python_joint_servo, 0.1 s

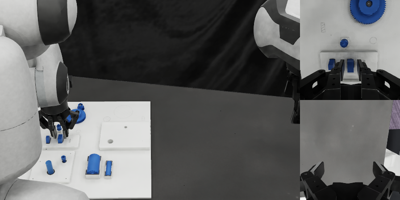R joints 0 -41 0 -152 -1 112 46, 335 -253 315, 2 -2 -100, -100 1 -2, 85. L joints -2 13 13 -146 -6 159 -35, 450 344 47, 2 1 -100, 10 -99 -1, 24. Camera -340 -7 908, 74 8 -67, 10 -99 0
right.servo_j([-0.006, -0.717, 0.003, -2.659, -0.014, 1.962, 0.794])
right.gripper.move(0.085)
left.servo_j([-0.042, 0.226, 0.219, -2.544, -0.110, 2.783, -0.611])
left.gripper.move(0.024)

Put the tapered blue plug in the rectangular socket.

left.servo_j([-0.060, 0.069, 0.257, -2.548, -0.026, 2.621, -0.668])
